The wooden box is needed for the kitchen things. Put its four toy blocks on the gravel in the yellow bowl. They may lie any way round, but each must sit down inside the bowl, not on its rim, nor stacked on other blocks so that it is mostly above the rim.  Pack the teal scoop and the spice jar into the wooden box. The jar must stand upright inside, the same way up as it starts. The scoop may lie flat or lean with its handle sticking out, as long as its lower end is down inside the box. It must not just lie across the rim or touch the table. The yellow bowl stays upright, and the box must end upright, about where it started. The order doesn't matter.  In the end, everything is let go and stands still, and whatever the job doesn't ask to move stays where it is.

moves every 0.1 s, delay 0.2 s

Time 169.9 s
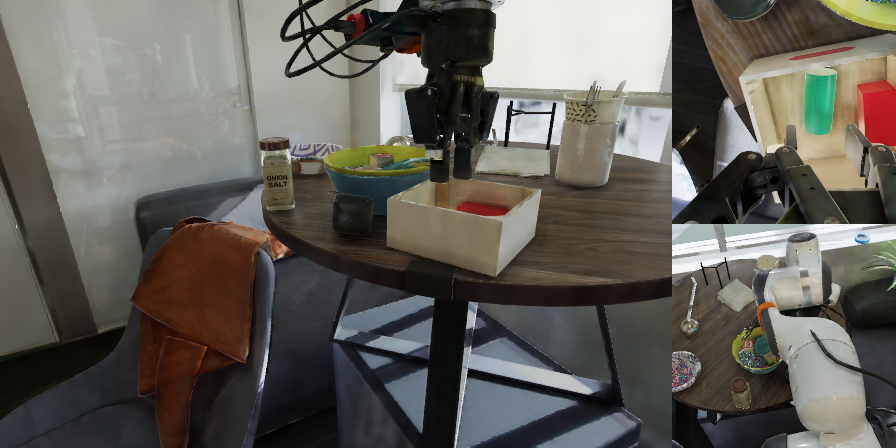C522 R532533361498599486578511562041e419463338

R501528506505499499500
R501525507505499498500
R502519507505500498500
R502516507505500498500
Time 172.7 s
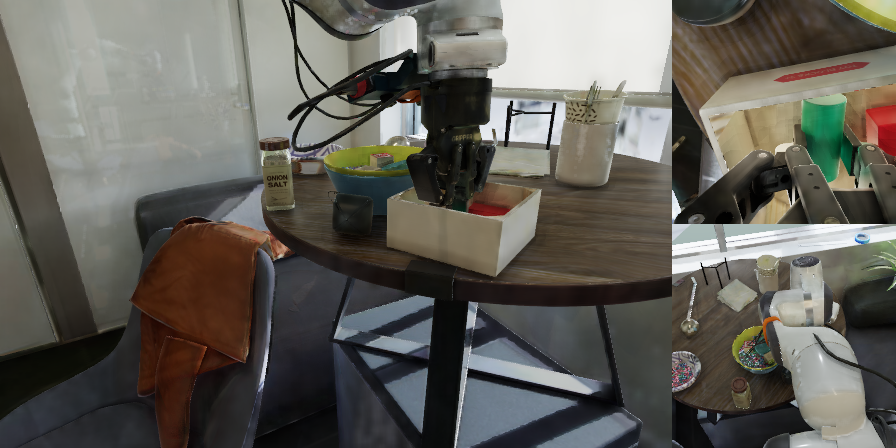C522 R533547362500600490578506563029e418463338

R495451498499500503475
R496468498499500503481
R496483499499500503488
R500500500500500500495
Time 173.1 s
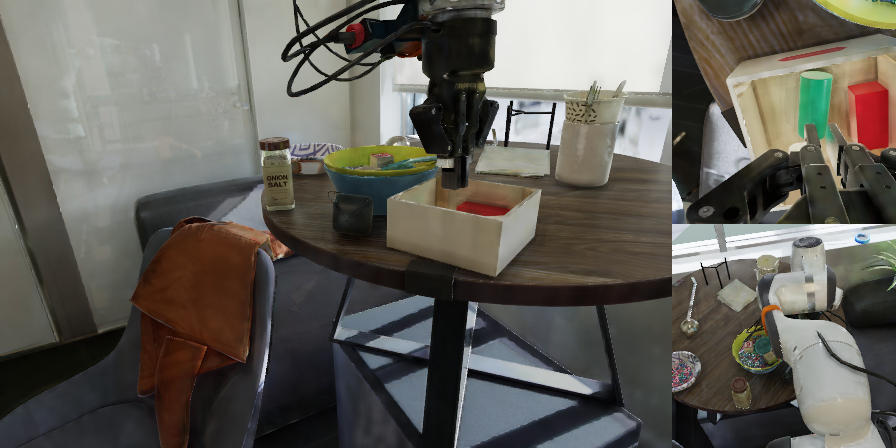C522 R533532362501600491578505563006e417461337

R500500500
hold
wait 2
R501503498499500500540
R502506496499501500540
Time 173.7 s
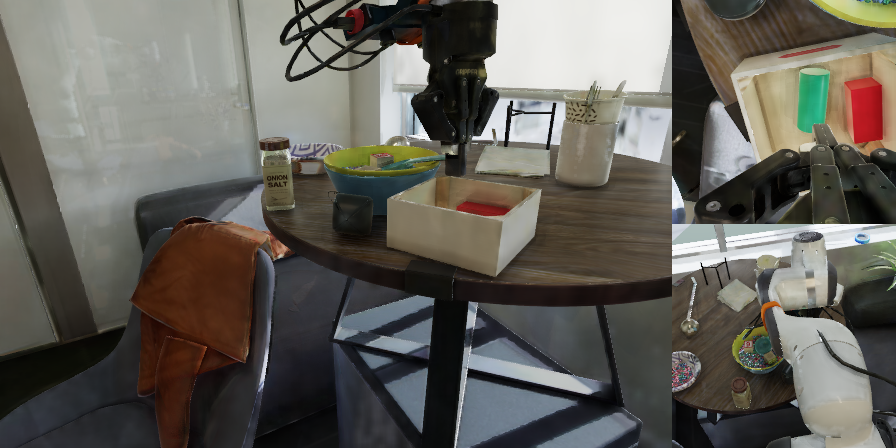C522 R534531362501600491578505563000e417461337

R503509495498501499539
R503512494497501499530
R503513495497501499521
R504514495496502499513
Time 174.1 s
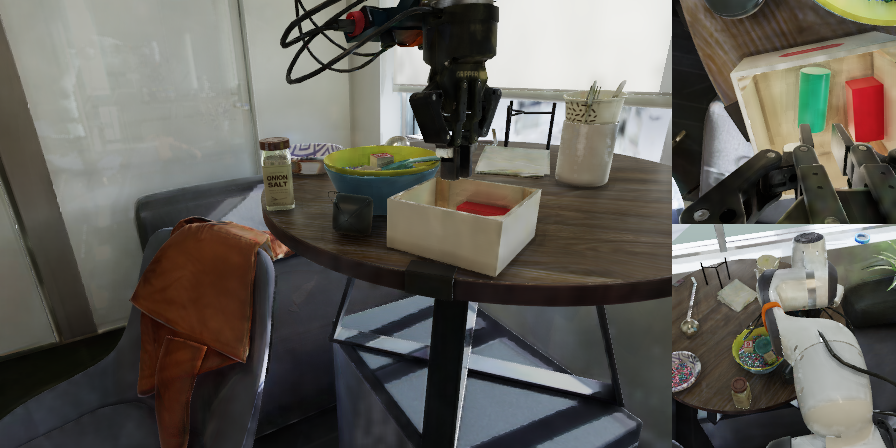C522 R534532362502600491578504563029e417461337

R504518495496502499500
R503523495496502499500
R503526495496502499500
R502526495496502499500
